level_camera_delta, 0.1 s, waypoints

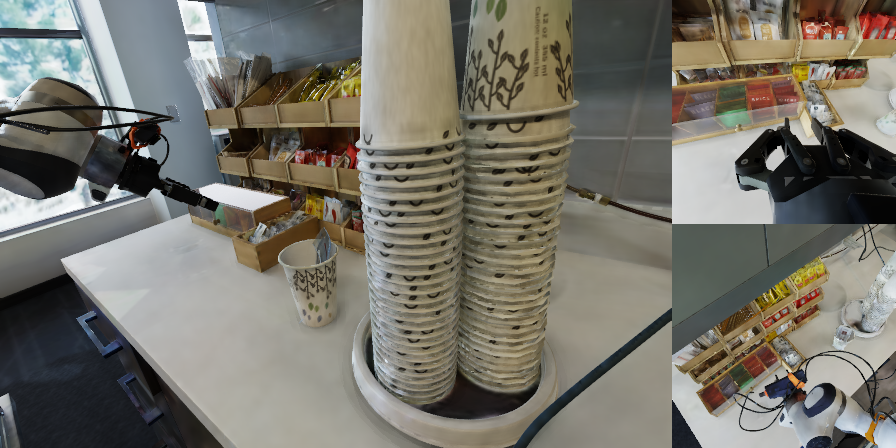R -299 200 674, 67 63 39, 55 -7 -83, 44. Camera 331, -4 38 92, 99 11 0

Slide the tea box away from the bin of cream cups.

R467519543499488509501
